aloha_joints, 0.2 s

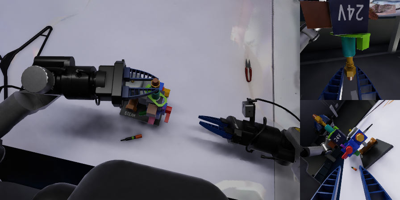R joints -33 -60 50 -64 8 -82 12, 344 -147 121, 8 100 5, 67 -2 -74, 40. L joints -23 59 -16 -118 139 39 -17, 358 25 298, 20 -98 1, 98 20 0, 25. Camera 127 -17 776, 36 8 -93, 22 -98 0
[-0.403, 1.037, -0.279, -2.063, 2.419, 0.687, -0.300, 0.24, -0.570, -1.043, 0.881, -1.111, 0.140, -1.429, 0.212, 0.40]

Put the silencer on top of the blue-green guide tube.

[-0.393, 1.027, -0.287, -2.053, 2.415, 0.694, -0.286, 0.00, -0.570, -1.043, 0.881, -1.111, 0.140, -1.429, 0.212, 0.40]
